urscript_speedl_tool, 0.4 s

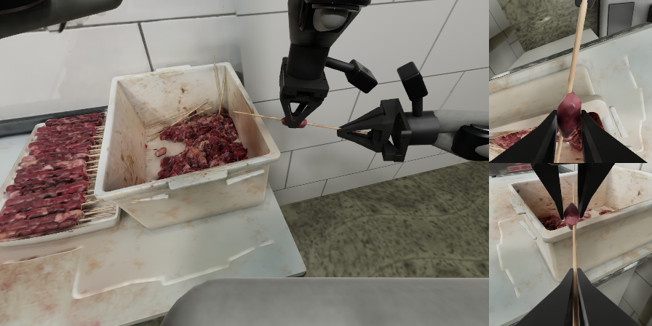R 181 279 350, -95 23 22, 23 0 97, 3. L 88 262 368, -5 100 1, -8 0 -100, 20. Base. Camera 487, 0 72 70, 100 1 0

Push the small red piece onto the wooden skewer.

speedl(in_tool([0.000, 0.000, 0.000, 0.00, 0.00, 0.00]), a=5) # right
rq_move(255) # right
speedl(in_tool([0.017, 0.001, 0.001, 0.00, 0.00, 0.00]), a=5) # left
rq_move(218) # left
set_base([0.000, 0.000, 0.000])
